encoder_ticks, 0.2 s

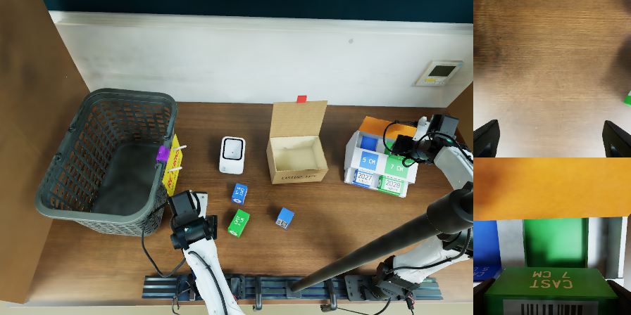R joints -21 97 71 -28 -1 0, 420 -403 164, 57 -19 -80, -31 -95 1, 78. L joints 24 41 29 -54 9 22, 166 295 104, 42 1 -91, 2 -100 0, 75. Camera -119 211 940, 54 -3 -84, 0 -100 4
1811,3155,2858,1730,2039,2042,78,2318,2515,2372,1436,2151,2299,75

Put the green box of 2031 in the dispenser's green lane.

1797,3183,2863,1766,2008,2020,72,2318,2515,2372,1436,2151,2299,76
